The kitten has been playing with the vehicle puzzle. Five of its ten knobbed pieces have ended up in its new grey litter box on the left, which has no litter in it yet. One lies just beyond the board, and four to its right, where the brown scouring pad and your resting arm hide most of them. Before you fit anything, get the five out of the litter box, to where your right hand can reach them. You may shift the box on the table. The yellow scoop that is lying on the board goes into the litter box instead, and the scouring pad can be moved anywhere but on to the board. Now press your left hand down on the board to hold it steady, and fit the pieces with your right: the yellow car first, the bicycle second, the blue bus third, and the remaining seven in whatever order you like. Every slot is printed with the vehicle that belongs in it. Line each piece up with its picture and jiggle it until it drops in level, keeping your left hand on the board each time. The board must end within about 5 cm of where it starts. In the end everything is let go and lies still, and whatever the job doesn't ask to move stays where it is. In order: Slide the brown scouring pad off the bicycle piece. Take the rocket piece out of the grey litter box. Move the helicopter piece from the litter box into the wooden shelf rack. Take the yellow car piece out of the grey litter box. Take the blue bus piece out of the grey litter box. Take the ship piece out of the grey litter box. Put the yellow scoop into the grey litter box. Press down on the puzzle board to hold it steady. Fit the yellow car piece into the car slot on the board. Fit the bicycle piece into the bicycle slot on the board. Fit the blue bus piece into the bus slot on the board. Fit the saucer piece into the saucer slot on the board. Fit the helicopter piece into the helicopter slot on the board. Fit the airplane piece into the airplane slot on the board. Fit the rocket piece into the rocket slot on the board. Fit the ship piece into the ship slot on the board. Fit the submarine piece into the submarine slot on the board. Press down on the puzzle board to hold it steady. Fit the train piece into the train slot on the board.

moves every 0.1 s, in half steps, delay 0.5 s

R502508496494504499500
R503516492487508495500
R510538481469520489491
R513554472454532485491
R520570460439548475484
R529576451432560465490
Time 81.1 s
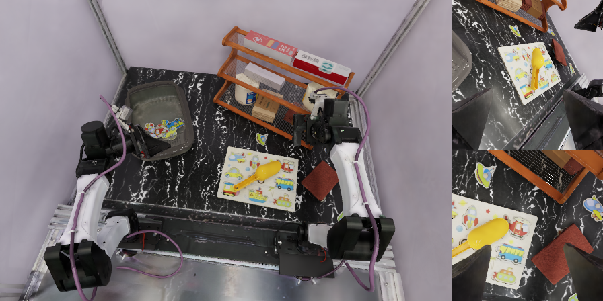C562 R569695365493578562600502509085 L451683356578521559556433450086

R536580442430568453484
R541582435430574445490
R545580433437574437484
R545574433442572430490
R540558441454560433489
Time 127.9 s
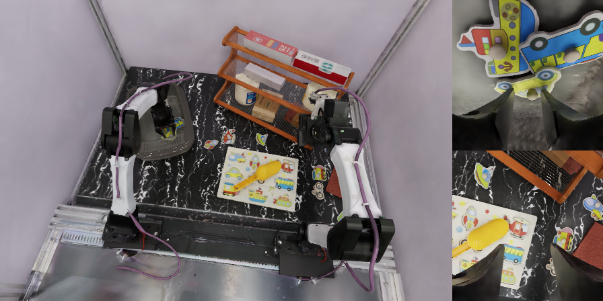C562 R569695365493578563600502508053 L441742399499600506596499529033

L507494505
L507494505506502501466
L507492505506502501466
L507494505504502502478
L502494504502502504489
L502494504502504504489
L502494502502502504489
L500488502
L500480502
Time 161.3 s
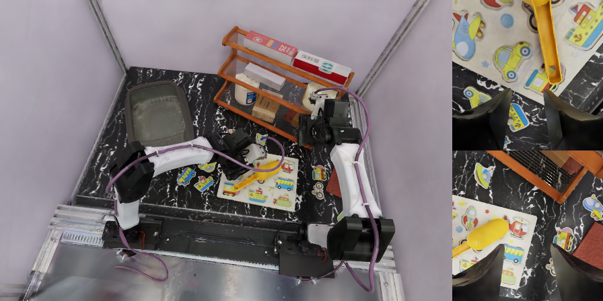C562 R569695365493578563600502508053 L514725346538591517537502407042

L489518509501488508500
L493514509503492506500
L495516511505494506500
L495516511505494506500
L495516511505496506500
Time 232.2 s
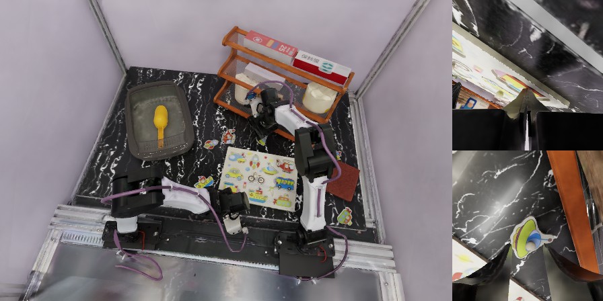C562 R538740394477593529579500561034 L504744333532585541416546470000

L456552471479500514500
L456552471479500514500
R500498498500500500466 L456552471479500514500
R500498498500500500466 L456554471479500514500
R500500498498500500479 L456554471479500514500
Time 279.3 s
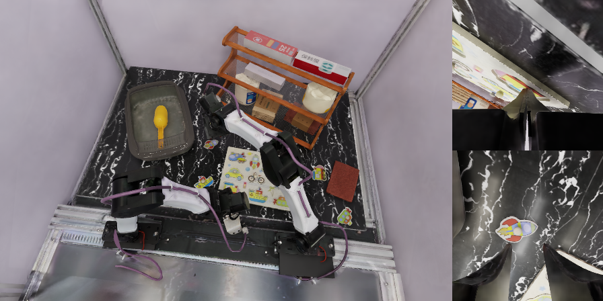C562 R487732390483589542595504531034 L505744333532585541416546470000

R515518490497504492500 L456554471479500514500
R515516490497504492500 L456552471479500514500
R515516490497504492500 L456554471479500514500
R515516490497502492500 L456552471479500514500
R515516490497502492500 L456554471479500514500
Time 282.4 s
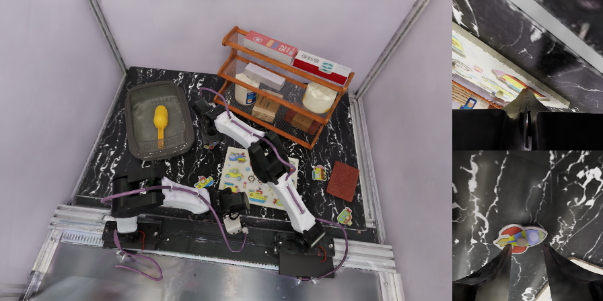C562 R486742388492594534596498527034 L505744333532585541416546470000

R490496501503498508500 L456552471479500514500
R492496499501498506500 L456554471479500514500
R494496497501498506500 L456554471479500514500
R494496497 L456554471479500514500
R494496497 L456552471479500514500
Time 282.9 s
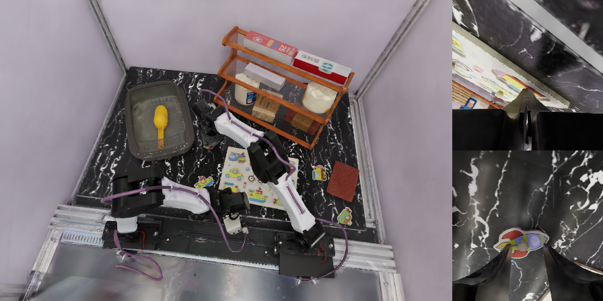C562 R485744388491593535596499527034 L505744333532585541416546470000

R494496497 L456554471479500514500
R496496496 L456554471479500514500
R496496498 L456554471479500514500
R498496496 L456554471479500514500
R498496498 L456552471479500514500
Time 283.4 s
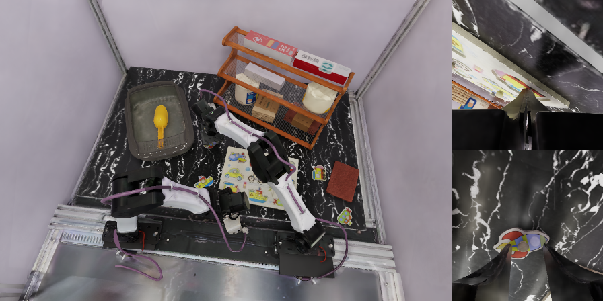C562 R485744389491593536596499527034 L505744333532585541416546470000

R500496498 L456554471479498514500
R500496498 L456552471479500514500
R500496498 L456552471479500514500
R500496498 L456554471479500514500
L456554471479500514500
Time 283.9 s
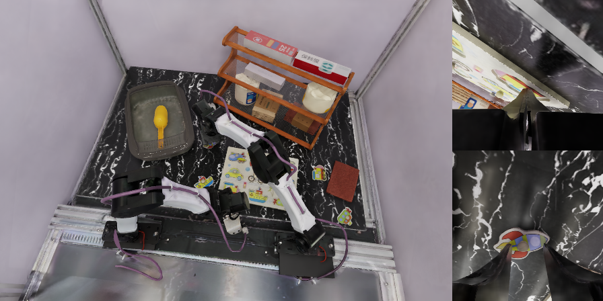C562 R485744389489593536596501527035 L505744333532585541416546470000

L456552471479500514500
L456552471479500514500
L456554471479500514500
L456554471479498514500
L456554471479500514500
L456552471479500514500
L456552471479500514500
L456554471479500514500
L456554471479500514500
R502496504 L456552471479500514500
R500496504 L456554471479500514500
R502496504502500500466 L456554471479500514500
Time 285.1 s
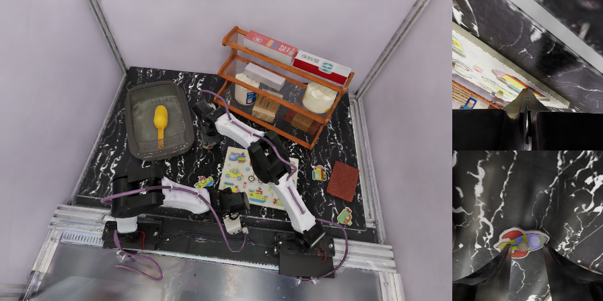C562 R484744388488593536596501527035 L505744333532585541416546470000

R500496504502500500466 L456554471479500514500
R500498504502500500478 L456552471479500514500
R502504504502502498489 L456554471479500514500
R501502506502502500489 L456554471479500514500
R501502506502502500489 L456552471479500514500
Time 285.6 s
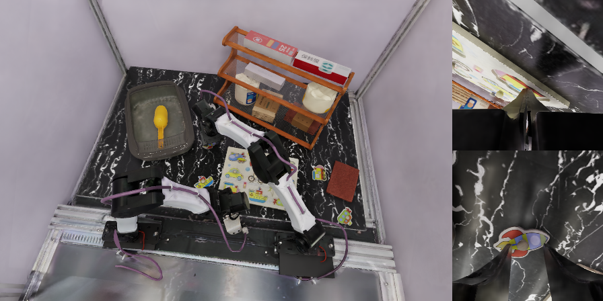C562 R484744388488593535596502528029 L505744333532585541416546470000

R501492506 L456554471479500514500
R499480506 L456554471479500514500
R504454504502498500490 L456552471479500514500
R510430501502494500490 L456554471479500514500
R536424484500480498490 L456552471479500514500
R559416469498464496490 L456554471479500514500
R593428447498442498490 L456554471479500514500
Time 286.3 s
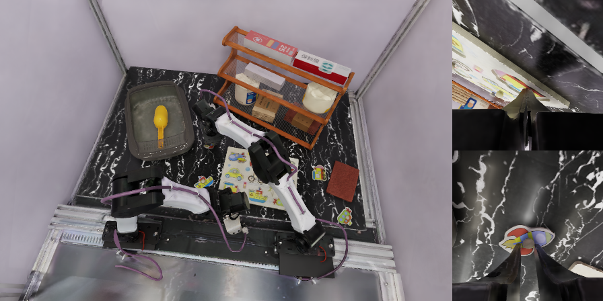C562 R484743387488593534596502528012 L505744333532585541416546470000

R620450436498426500490 L456552471479500514500
R637482428498412502490 L456552471479500514500
R631498433503402506490 L456554471479500514500
R608512444507402511490 L456554471479500514500
R593520447510404515490 L456552471479500514500
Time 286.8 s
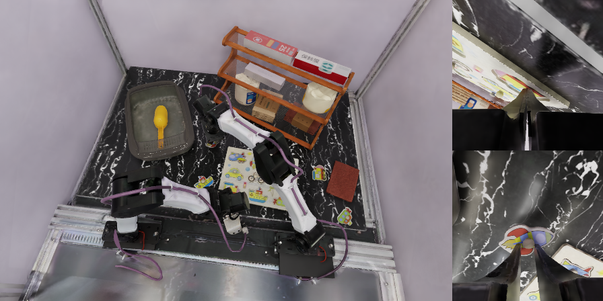C562 R489734384487594532593500537012 L505744333532585541416546470000

R562528463512420517490 L456552471479500514500
R542536475512434515490 L456554471479500514500
R511534491509456513490 L456554471479500514500
R494530499508470513490 L456554471479500514500
R491522505505482511490 L456554471479500514500
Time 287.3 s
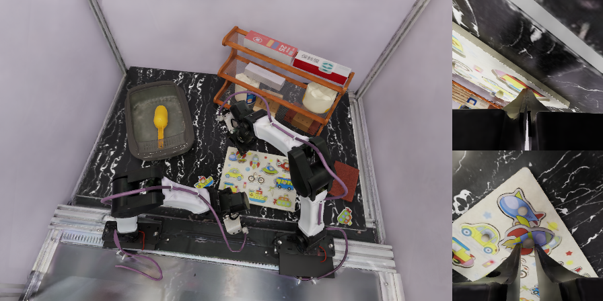C562 R519731367477596518567502574012 L505744333532585541416546470000

R497520506503490510490 L456552471479500514500
R502520504501494508490 L456552471479500514500
R504522502497496508490 L456552471479500514500
R504522498497496506490 L456554471479498514500
R502522496495496507490 L456552471479500514500
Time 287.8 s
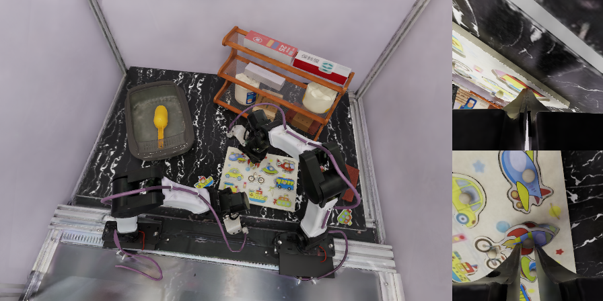C562 R529736363469594514542501591012 L505744333532585541416546470000

R501524494495496507490 L456554471479500514500
R501526492493498507490 L456554471479500514500
R501526490492498505490 L456552471479500514500
R499524490492498505490 L456552471479500514500
R497524488492498505490 L456554471479500514500
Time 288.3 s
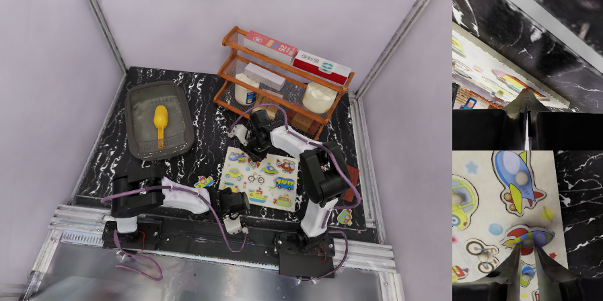C562 R530737365467593516540498592012 L505744333532585541416546470000

R497524488492498505490 L456554471479500514500
R497524488492498505490 L456552471479500514500
R499522490492498505490 L456554471479500514500
R499516492494498503490 L456552471479500514500
R500508496 L456552471479500514500
L456554471479500514500
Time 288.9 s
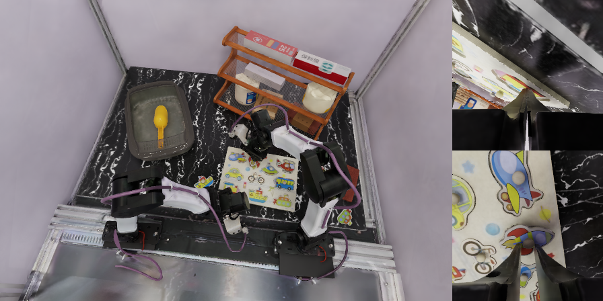C562 R530737365467593516540498592012 L505744333532585541416546470000

L456554471479500514500
L456554471479500514500
L456552471479500514500
L456552471479500514500
R506500499500502498490 L456554471479500514500
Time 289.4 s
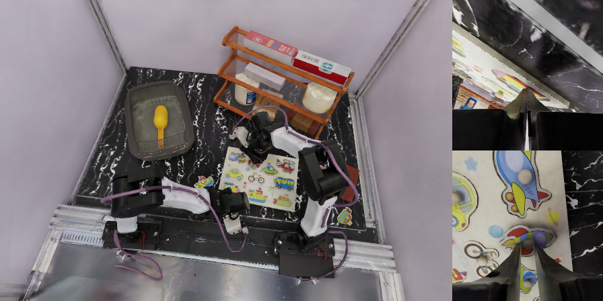C562 R530740364465593513539502592012 L505744333532585541416546470000

R512502501498504496490 L456554471479500514500
R514502502498506496490 L456554471479500514500
R514504502497506494490 L456554471479500514500
R514504500497506494490 L456552471479500514500
R512504501497504494490 L456552471479500514500
R512502501499504494490 L456554471479500514500
R512502501499506494490 L456552471479500514500
R512502501499504494490 L456554471479500514500
R512502501499504494490 L456552471479500514500
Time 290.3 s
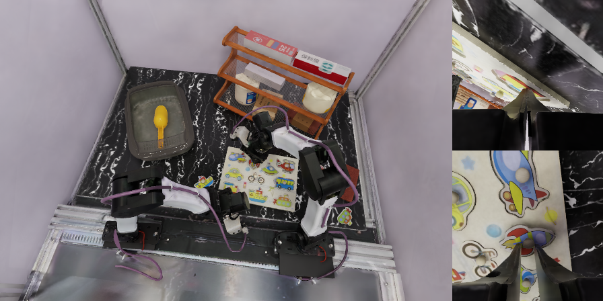C562 R531740364465593513540502592012 L505744333532585541416546470000

R512502501499504494490 L456552471479500514500
R510502501499504494490 L456554471479500514500
R508502499 L456554471479500514500
R506502497 L456552471479500514500
L456554471479500514500
L456552471479500514500
L456552471479500514500
L456552471479500514500
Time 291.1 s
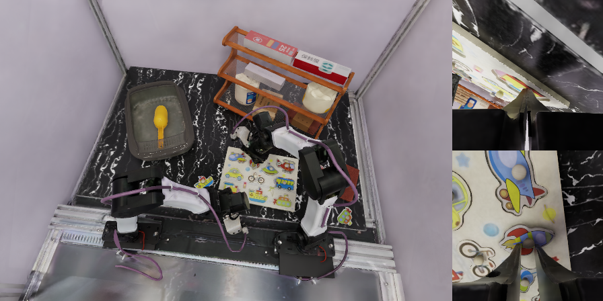C562 R532741364466593513540501591012 L505744333532585541416546470000

L456554471479500514500
R498500500498500502524 L456554471479500514500
R498500500500500502524 L456554471479500514500
R498500500500500502521 L456552471479500514500
L456552471479500514500
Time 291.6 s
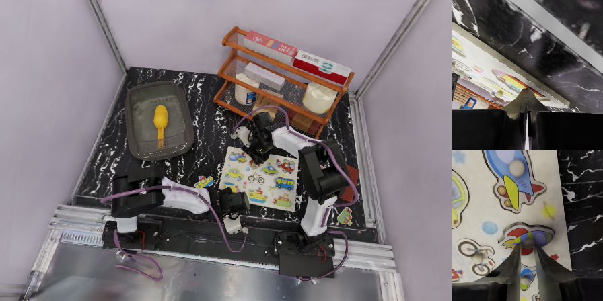C562 R532741364468594513541501591012 L505744333532585541416546470000

R498498502 L456552471479500514500
L456554471479500514500
L456552471479500514500
R496498500 L456552471479500514500
R496498500 L456554471479500514500
R496498500 L456554471479500514500
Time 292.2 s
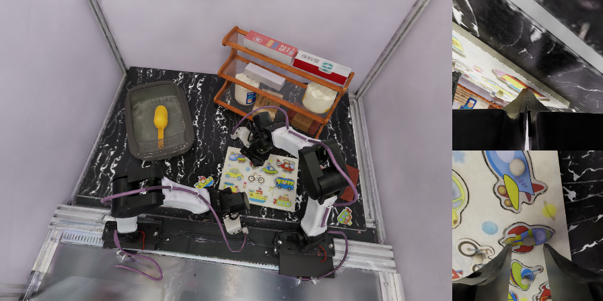C562 R533741364468594513542502591035 L505744333532585541416546470000

R496498500 L456552471479500514500
R496498500 L456554471479500514500
R496498500 L456554471479500514500
L456552471479500514500
L456552471479500514500
L456554471479500514500
R498488500 L456554471479500514500
R500478500 L456554471479500514500
R489458495 L456554471479500514500
R479438492 L456552471479500514500
R448426484502496500500 L456552471479500514500
R417420477506492501500 L456554471479500514500
R383442459506490501500 L456554471479500514500
R367464444504490498500 L456554471479500514500
R361480441506494495500 L456554471479500514500
R355486448508496497500 L456554471479500514500
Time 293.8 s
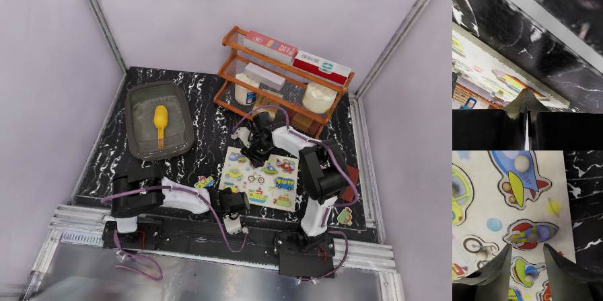C562 R532739363468594511542504591035 L505744333532585541416546470000

R358500455506500497500 L456554471479500514500
R361510461506500495500 L456552471479500514500
R380512473508502497500 L456554471479500514500
R395510481510504499500 L456552471479500514500
R433506495510506499500 L456554471479500514500
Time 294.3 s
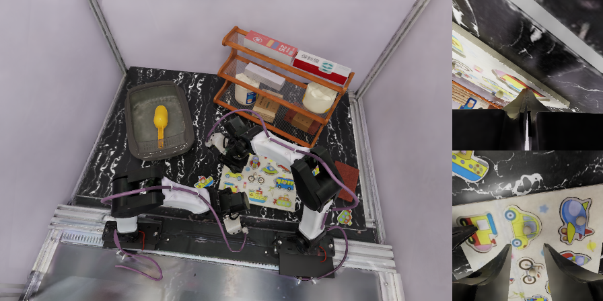C562 R507732351464593508531504595035 L505744333532585541416546470000

R455504507510506499500 L456554471479500514500
R476504517510506499500 L456554471479500514500
R484506522510506501500 L456552471479500514500
R487504524510504501500 L456552471479500514500
R488506521510504501500 L456554471479500514500
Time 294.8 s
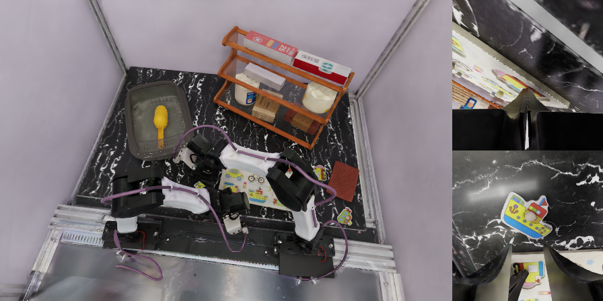C562 R483736339465594505524504597035 L505744333532585541416546470000

R492506517508502499500 L456554471479500514500
R496506517508502497500 L456554471479500514500
R498506514508502497500 L456552471479500514500
R498506514508502497500 L456552471479500514500
R498506514508502497500 L456554471479500514500
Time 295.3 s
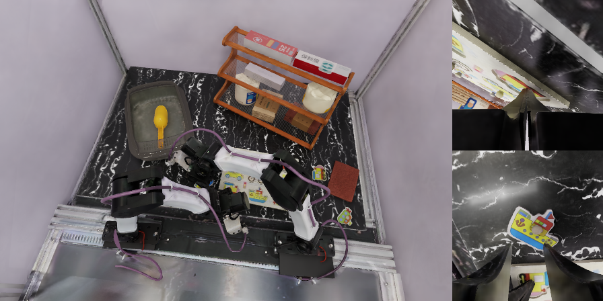C562 R480737339464593506526504596035 L505744333532585541416546470000

R500506514508502495500 L456552471479500514500
R499506512506502495500 L456552471479500514500
R499502508 L456554471479500514500
R495494507 L456554471479500514500
R492490505 L456552471479500514500
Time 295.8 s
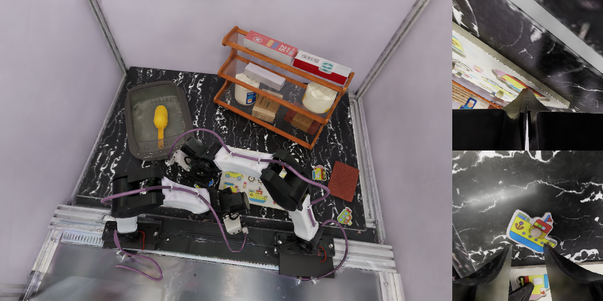C562 R479737340464593507526503596035 L505744333532585541416546470000

R492490503 L456552471479500514500
R496494500 L456552471479500514500
R500496498 L456552471479500514500
R500498496 L456554471479500514500
R500498496 L456554471479500514500
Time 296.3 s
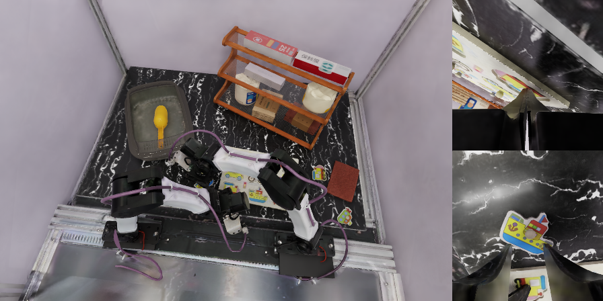C562 R480739341467594510528500596035 L505744333532585541416546470000

R500498496 L456554471479500514500
L456554471479500514500
L456552471479500514500
L456554471479500514500
L456554471479500514500
L456554471479500514500
L456552471479500514500
R496502504498500502500 L456552471479500514500
R493504509494502505500 L456554471479500514500
R493508509494500505500 L456554471479500514500
R496518504494500505500 L456552471479500514500
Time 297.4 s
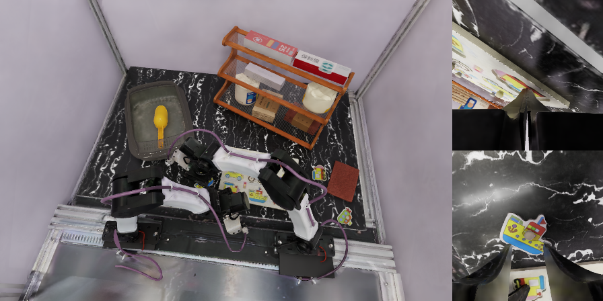C562 R479738342466594510528500596035 L505744333532585541416546470000

R502528502 L456554471479500514500
R502532502 L456554471479500514500
R504534502 L456554471479500514500
R508538501 L456552471479500514500
R510538499 L456552471479500514500
R510536499 L456554471479500514500
R510532499 L456554471479500514500
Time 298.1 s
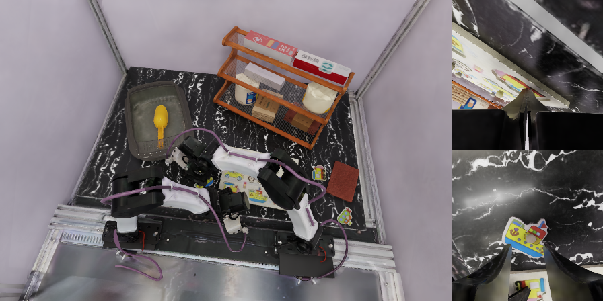C562 R477738342464593509527501596035 L505744333532585541416546470000

R512528499 L456552471479500514500
R512526499 L456554471479500514500
R512526497 L456552471479500514500
R512522499 L456552471479500514500
R506514501 L456554471479500514500
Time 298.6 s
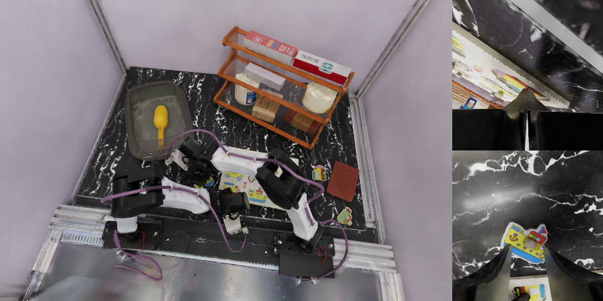C562 R477740342463593509527501596035 L505744333532585541416546470000

R502506502 L456554471479500514500
L456554471479500514500
L456552471479500514500
L456552471479500514500
L456554471479500514500
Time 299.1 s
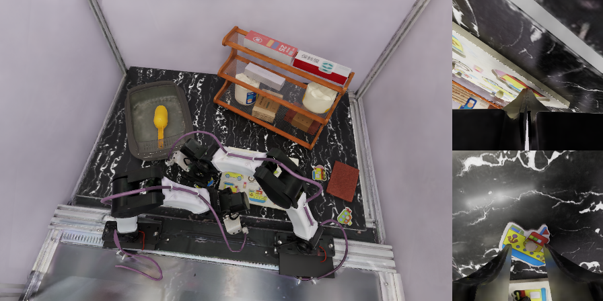C562 R478743342464593508527502596035 L505744333532585541416546470000

R502498498500500498466 L456554471479500514500
R500498498500500498466 L456554471479500514500
R500498498500500498479 L456554471479500514500
R502498498500500500488 L456554471479500514500
R500498498500500500488 L456554471479500514500
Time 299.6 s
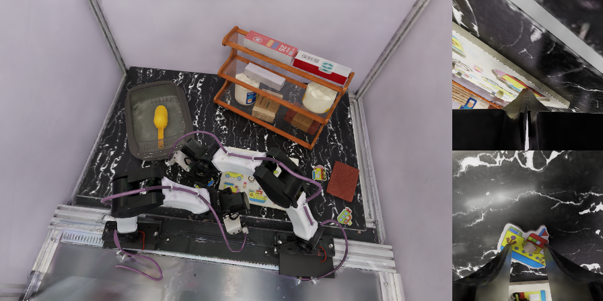C562 R478743342463593508527503596035 L505744333532585541416546470000

R500498500500500500488 L456554471479500514500
R500486500 L456552471479500514500
R502472498 L456552471479500514500
R509444505500502498490 L456552471479500514500
R515416510500506498490 L456554471479500514500
R540402534502516500490 L456554471479500514500
R565396557504528502490 L456554471479500514500
R604414583504542500490 L456552471479500514500
R628436601504552500490 L456554471479500514500
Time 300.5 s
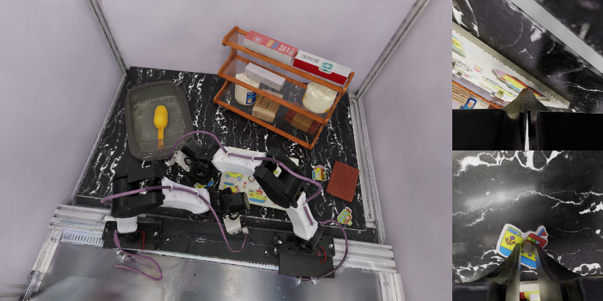C562 R478743342464593507527503596013 L505744333532585541416546470000

R639458593504558498490 L456554471479500514500
R643476577504560496490 L456554471479500514500
R631482518504560496490 L456554471479500514500
R614482475506560497490 L456552471479500514500
R596476419510560501490 L456554471479500514500
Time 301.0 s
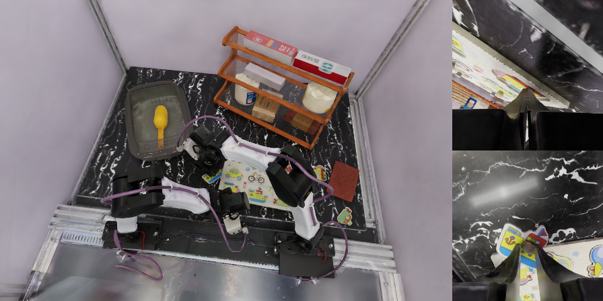C562 R489733349468594509540505592013 L505744333532585541416546470000

R577470393515562504490 L456552471479500514500
R566478386519562506490 L456552471479500514500
R556490389519562506490 L456552471479500514500
R541510419517554506490 L456552471479500514500
R534526444515546504490 L456554471479500514500
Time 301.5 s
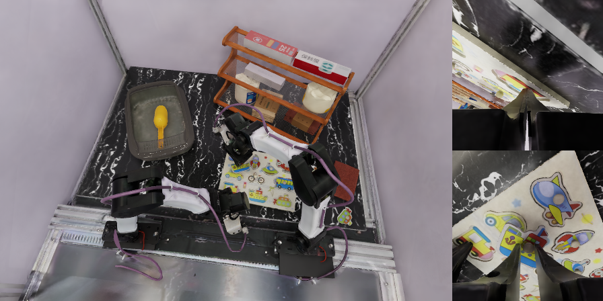C562 R515733355478596516571504571013 L505744333532585541416546470000

R518528480513534505490 L456554471479500514500
R506526501512524503490 L456554471479500514500
R500514520513516505490 L456552471479500514500
R501508526512510503490 L456554471479500514500
R505508526510506501490 L456554471479500514500
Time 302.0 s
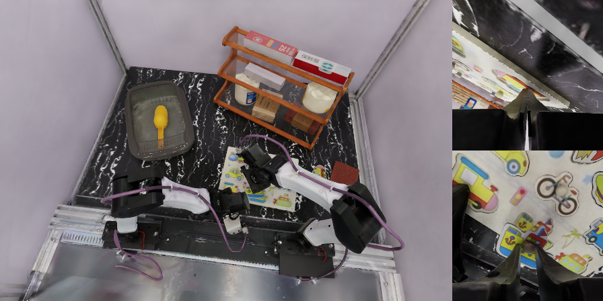C562 R527732330483595526588503547013 L505744333532585541416546470000

R509508523510506499490 L456554471479500514500
R510510521508504499490 L456552471479500514500
R512510517508504497490 L456552471479500514500
R510508517508502497490 L456554471479500514500
R510506515506502497490 L456554471479500514500
